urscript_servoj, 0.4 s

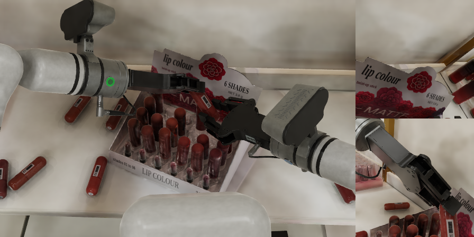R joints 14 103 -98 -114 -120 -45 153, 431 -24 104, 63 71 -32, 77 -63 13, 31. L joints -46 -104 71 91 110 85 -194, 453 10 140, 39 -77 -51, -45 -64 63, 21. Camera -105 16 722, 64 2 -77, 4 -100 0
servoj([0.2490, 1.7981, -1.7121, -1.9830, -2.1030, -0.7911, 2.6669]) # right
rq_move(129) # right
servoj([-0.7982, -1.8123, 1.2351, 1.5885, 1.9188, 1.4780, -3.3832]) # left
rq_move(168) # left

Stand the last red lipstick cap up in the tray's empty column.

servoj([0.1862, 1.7145, -1.6426, -2.1132, -2.1042, -0.9068, 2.8004]) # right
rq_move(124) # right
servoj([-0.8600, -1.7907, 1.3583, 1.7536, 2.1151, 1.5167, -3.5183]) # left
rq_move(194) # left
